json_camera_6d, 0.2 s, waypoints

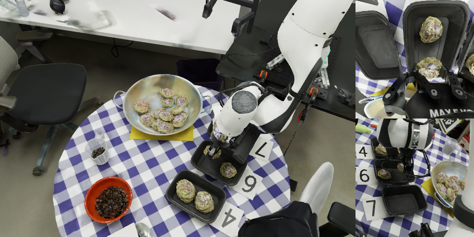R 132 124 1008, -14 50 86, -55 68 -48, 53. Camera 958, 0 -60 -80
{"arm": {"position": [0.132, 0.124, 1.008], "rotation": [0.825, 0.535, -0.181, -0.548, 0.682, -0.485], "gripper": 0.053}}

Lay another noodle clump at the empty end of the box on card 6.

{"arm": {"position": [0.123, 0.147, 1.032], "rotation": [0.823, 0.549, -0.149, -0.542, 0.677, -0.498], "gripper": 0.015}}
